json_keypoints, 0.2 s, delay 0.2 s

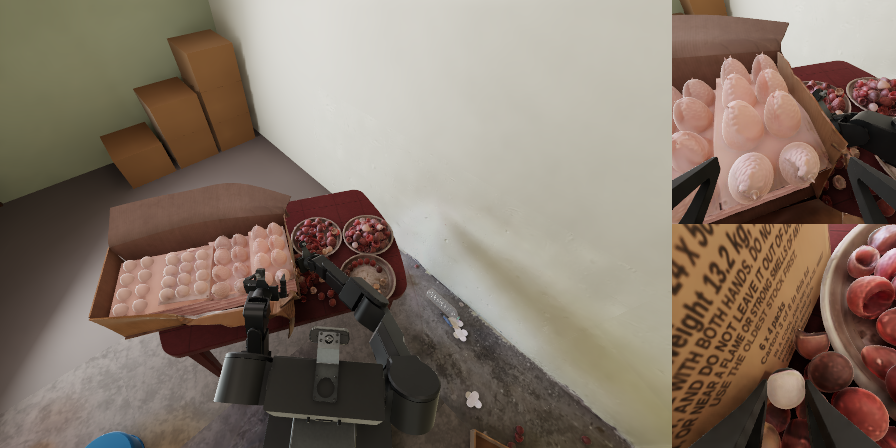R 576 192 45, 41 62 -67, 67 -70 -24, 29. L 364 247 284, 93 2 -36, 3 -100 1, 99. Camera -110 -20 1204, 63 4 -78, 7 -100 1
{"right": {"points": [526.8, 118.0, 125.7, 559.5, 209.6, 51.3, 592.2, 175.0, 39.3]}, "left": {"points": [252.4, 244.8, 327.0, 365.8, 187.8, 284.2, 362.8, 306.9, 283.3]}}

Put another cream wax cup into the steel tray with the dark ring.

{"right": {"points": [533.4, 106.9, 159.7, 569.7, 198.7, 87.9, 599.7, 167.5, 77.0]}}
